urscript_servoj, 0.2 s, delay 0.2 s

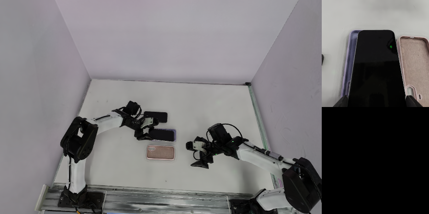R joints 37 86 48 -22 -36 -43, 209 -120 109, -3 71 -71, -100 -1 3, 94. L joints -27 119 77 -25 43 50, 344 95 61, -6 -73 -69, -100 -1 10, 71. Camera -117 17 992, 56 3 -83, 5 -100 0
servoj([0.6457, 1.4994, 0.8326, -0.3868, -0.6203, -0.7547]) # right
rq_move(2) # right
servoj([-0.4752, 2.0795, 1.3378, -0.4335, 0.7464, 0.8738]) # left
rq_move(64) # left

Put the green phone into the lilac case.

servoj([0.6457, 1.5007, 0.8326, -0.3868, -0.6203, -0.7547]) # right
rq_move(0) # right
servoj([-0.4730, 2.1402, 1.3973, -0.4305, 0.7053, 0.8747]) # left
rq_move(173) # left
